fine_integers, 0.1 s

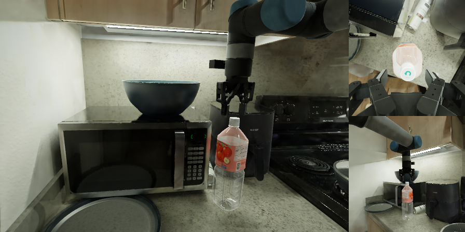R 575 69 322, 0 0 -100, 8 -100 0, 65. Camera 154 476 427, 88 -42 -21, -43 -90 3
57485,6916,32248,-31368,-1259,74,6533

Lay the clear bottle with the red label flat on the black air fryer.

57317,6773,29965,-31326,-1406,-75,6500
